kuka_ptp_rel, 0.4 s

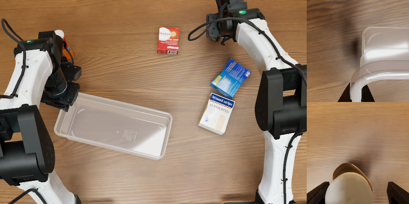R joints 8 133 108 -35 5 7, 572 -190 78, 52 -2 -85, -1 -100 2, 64. L joints 6 111 82 -72 -4 19, 312 288 88, -19 4 -98, -27 -96 1, 9. Camera 28 37 923, 33 -1 -94, -3 -100 0

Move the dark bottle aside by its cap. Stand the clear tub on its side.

R: PTP_REL {A1 0.55, A2 -8.31, A3 -4.68, A4 -3.84, A5 0.71, A6 1.51}
R: GRIP(69.3)
L: GRIP(0.0)
